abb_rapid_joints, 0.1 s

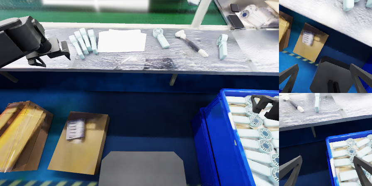R joints 32 47 -12 -116 -48 -24 30, 426 -456 135, 80 -18 -57, -22 -98 1, 99. L joints 59 -53 -71 88 82 56 -67, 600 381 153, 19 8 -98, 39 -92 0, 99. Torso joints 62. Base. Camera 217 26 549, 50 0 -87, 0 -100 0
T_ROB_R: MoveAbsJ [31.9,46.8,-12.1,-116.4,-47.8,-23.8,29.7], vmax, fine, tool0;
T_ROB_R: g_MoveTo 99.1;
T_ROB_L: MoveAbsJ [59.2,-52.7,-70.5,88.1,81.7,55.9,-66.7], vmax, fine, tool0;
T_ROB_L: g_MoveTo 99.4;
Set_torso [62.2];
Set_base [0.0,0.0,0.0];

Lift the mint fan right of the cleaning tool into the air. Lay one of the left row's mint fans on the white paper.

T_ROB_L: g_MoveTo 99.2;
Set_base [9.7,0.2,0.0];
